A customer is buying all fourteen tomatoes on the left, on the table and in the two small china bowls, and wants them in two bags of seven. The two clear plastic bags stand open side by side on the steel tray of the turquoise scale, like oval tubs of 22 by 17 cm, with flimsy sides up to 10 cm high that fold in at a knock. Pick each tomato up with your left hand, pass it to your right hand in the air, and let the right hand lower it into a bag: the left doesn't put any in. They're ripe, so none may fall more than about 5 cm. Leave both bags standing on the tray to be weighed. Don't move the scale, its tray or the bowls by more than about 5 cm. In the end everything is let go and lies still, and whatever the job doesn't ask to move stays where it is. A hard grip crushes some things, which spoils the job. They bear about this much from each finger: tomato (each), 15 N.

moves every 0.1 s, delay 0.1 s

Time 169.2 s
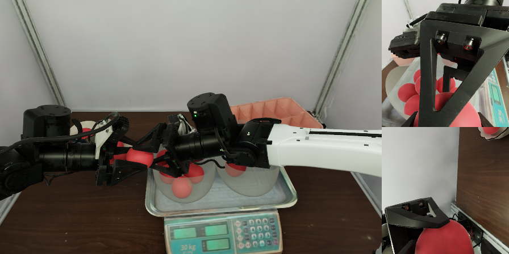C539 R470600346408535515536593505063 L475599344590530532530512405057

R492502498503499502495
R497501500502500501495
R500501501501500500495
R501501502500500500495
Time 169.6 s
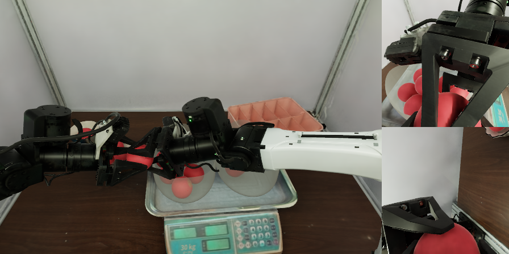C539 R468601345407533514534594508057 L475600344590530532530511405057

R501502501500500499495
R501502501
R501502501
R501502501
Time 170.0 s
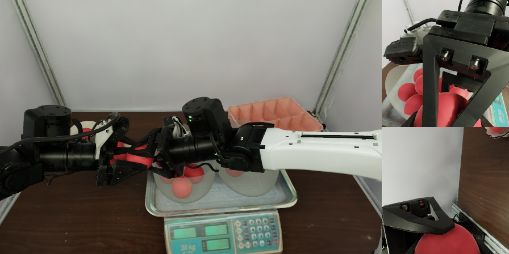C539 R468601345407533515534594508053 L475600344590530532530511405057

R501502501
R501502501
R501502501
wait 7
L500499500501500500512
L500499500501500499512
L500500500500500500509
R500495499 L499504499
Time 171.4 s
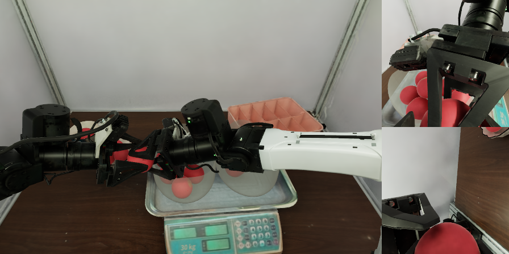C539 R468603345408536514537593507053 L475598345590528533531513406068

R500490500501500503500 L498507498497500502500
R499489500501500504500 L498508498497500502500
R507486499501500503500 L490505495497500502500
R515484497501500503500 L483503492497500502500
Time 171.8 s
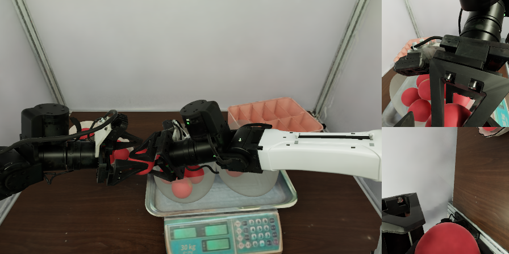C539 R468604345408537514538592507053 L475597345590527533531514406068

R538483501503498496500 L469506502497502506500
R559482503505496489500 L460511512497505510500
R577486512509493478500 L461527536496509518500
R586496517511490469500 L468535549496515522500
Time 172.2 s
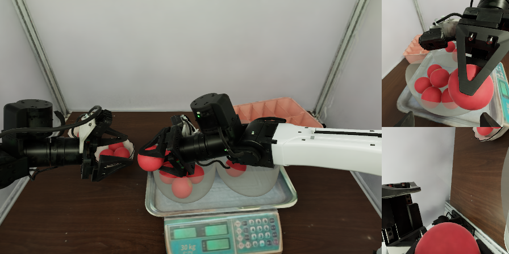C539 R477600347410540515542590510053 L464597350587531538535516408068

R588509517511487461500 L476546555495521527500
R588517514510485457500 L477555554495523530500
R591523510509484454500 L475555548496525534500
R592528508508484452500 L474549545498526536500
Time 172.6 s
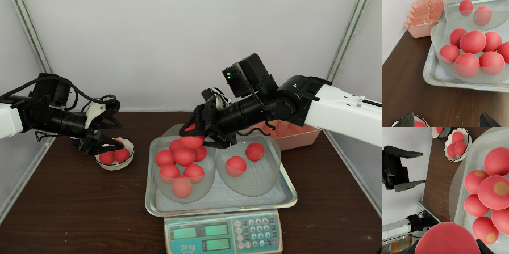C539 R500596357424562518565572526053 L454610374578556528521519404068

R592533510507485450500 L472552541497526541500
R593533511506486450500 L470559535494525546500
R585528509505487455500 L470558521492523547500
R576522507504488460500 L473553512492522547500
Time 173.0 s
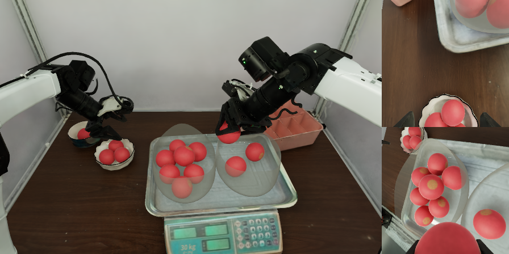C539 R524600365452585521583538540053 L447623396557581516493524403068

R558517502502491469500 L479544498491520542500
R544513500500493476500 L483535493491517537500
R529510497498496484500 L484526488491512528500
R520508497498498489500 L486519486492509522500
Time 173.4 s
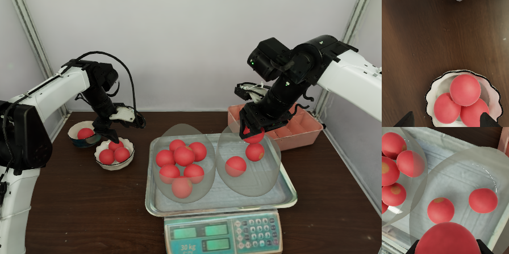C539 R538603367473594523586513549053 L443634403525596508469516406068

R514506496497500493500 L489512484492506514500
R511506496497500494500 L493507485493504509500
R510506496496501495500 L497506486493503506500
R510506496496501495500 L500507486493502504500
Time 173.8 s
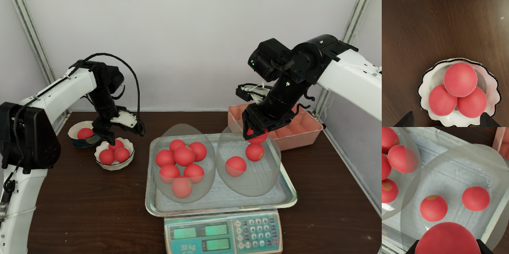C539 R540603367476594523585509551053 L440637403513599506464511408068

R508505496497501496500 L501507487493502503500
R506503498498501497500 L502507487493502503500
R503501498 L502506488494502502500
L502504491496502501500
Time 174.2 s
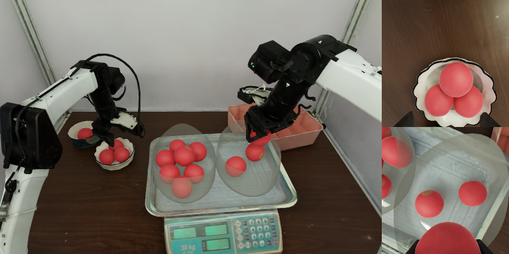C539 R543605366480596520586507550053 L440638401511599503462507408068

L500501494
L499500497
L499500498
L499500498
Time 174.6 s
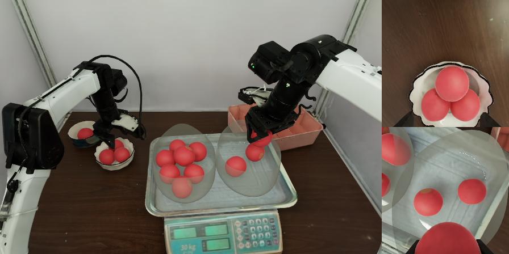C539 R543605366481596520586507550053 L441638400510599501461505408068

hold
hold
L500496501
L500495501
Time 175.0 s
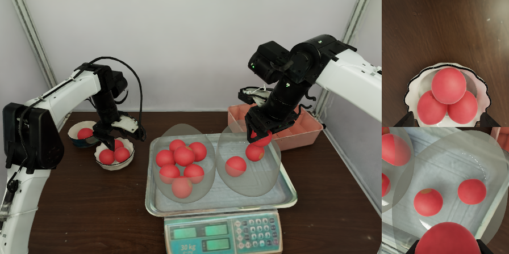C539 R543605366481596520586507550053 L440639399510600499461503408068

L500495501
L500495501
L500495501
L500496501
L500496501
L500496501
L500497501
L500498501
hold
